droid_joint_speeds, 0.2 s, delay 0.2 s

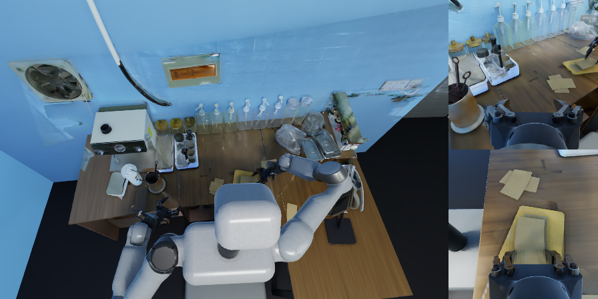R joints 29 42 -111 78 54 10 -38, 464 -199 37, 0 53 -85, 100 1 1, 62. L joints 121 -54 -61 -131 -26 20 27, 299 269 184, 71 -41 -57, -50 -87 0, 89. Camera -109 28 1485, 49 -3 -87, -4 -100 1

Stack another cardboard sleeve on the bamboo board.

[-0.05, 0.12, 0.04, -0.07, 0.07, -0.04, 0.02, 0.34, 0.00, 0.00, 0.00, 0.00, 0.00, 0.00, 0.00, 0.00]
